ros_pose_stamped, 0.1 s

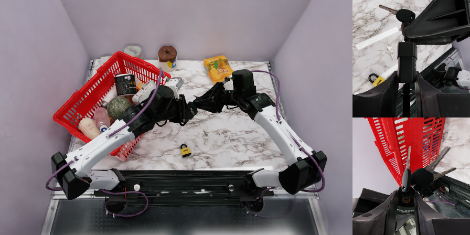R 287 -50 284, 37 77 -52, -31 -42 -85, 25. L 234 -6 287, 53 -69 -50, -42 -72 56, 24. Camera -151 56 973, 47 -2 -88, 0 -100 2
right_pose: {position: {x: 0.2865, y: -0.0502, z: 0.2839}, orientation: {x: -0.838, y: 0.236, z: -0.085, w: 0.485}}
right_gripper: {position: 0.0253}
left_pose: {position: {x: 0.2338, y: -0.0060, z: 0.2872}, orientation: {x: 0.859, y: -0.096, z: 0.347, w: 0.363}}
left_gripper: {position: 0.0238}

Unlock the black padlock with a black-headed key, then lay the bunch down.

right_pose: {position: {x: 0.2998, y: -0.0557, z: 0.2936}, orientation: {x: -0.818, y: 0.234, z: -0.122, w: 0.510}}
right_gripper: {position: 0.0000}
left_pose: {position: {x: 0.2242, y: -0.0044, z: 0.2917}, orientation: {x: 0.852, y: -0.088, z: 0.334, w: 0.393}}
left_gripper: {position: 0.0000}
